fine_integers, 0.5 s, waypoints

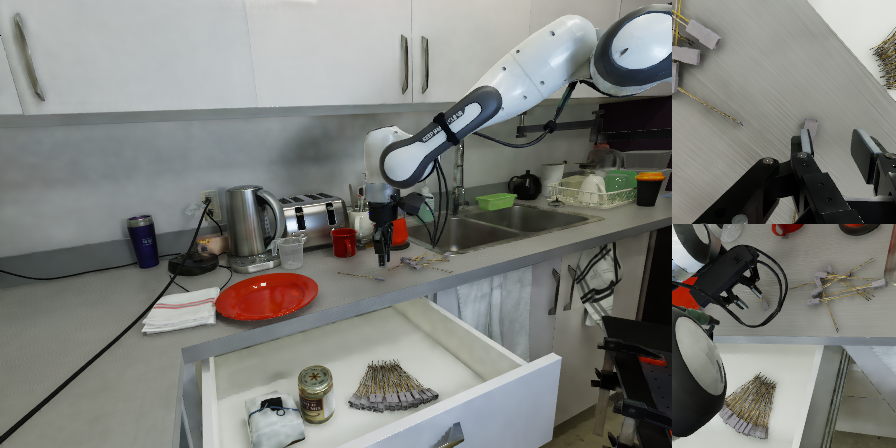R 694 -59 66, 2 -3 -100, -14 99 -3, 35. Camera 368 707 383, 51 -83 -24, -86 -51 -7
69446,-5942,6585,-2241,31200,-436,3537

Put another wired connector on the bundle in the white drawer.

71088,-6825,2778,-177,31482,-22,3620
